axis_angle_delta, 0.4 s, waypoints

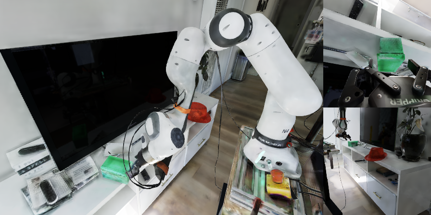R 503 325 99, 61 9 -78, -21 98 -5, 87. Camera 148 678 744, 42 -73 -54, -86 -51 3

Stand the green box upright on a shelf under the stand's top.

position: -1.1 0.8 -2.9; rotation: 0.57 -0.78 0.24 6.6
